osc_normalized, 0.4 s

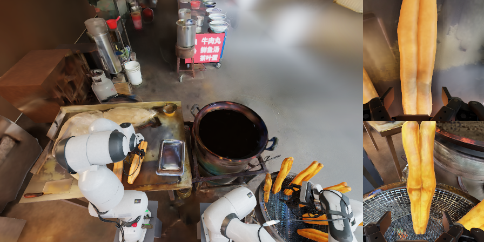R 144 -674 100, 37 58 -73, 85 -52 1, 89. L 362 326 77, -15 0 -99, -7 -100 1, 83. Camera -120 -38 1156, 62 2 -78, 4 -100 0

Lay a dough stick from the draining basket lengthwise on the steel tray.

[0.106, 0.152, -0.171, 0.000, -0.013, -0.038, -0.99, 0.005, 0.005, -0.180, 0.010, -0.063, -0.032, -0.99]
